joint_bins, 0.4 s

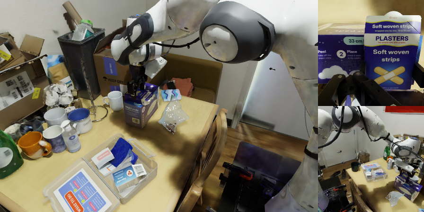R joints 10 39 -32 -95 26 131 -37, 671 -210 162, 8 -2 -100, -7 100 -2, 71. Camera 214 420 673, 39 -70 -60, -88 -48 0

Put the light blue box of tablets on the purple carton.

127 128 129 128 128 128 127 255
